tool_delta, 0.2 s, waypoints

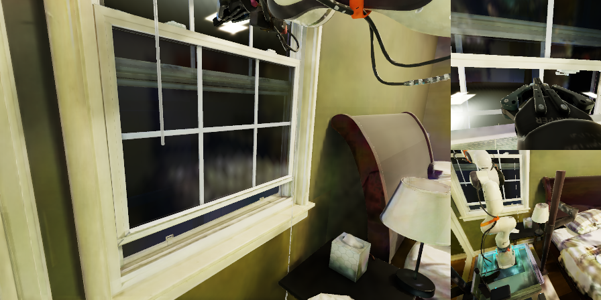R -24 -247 710, -71 23 66, -68 2 -73, 0. Camera 684, 0 20 98, 100 -1 0

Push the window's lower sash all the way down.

R505502534503499503500
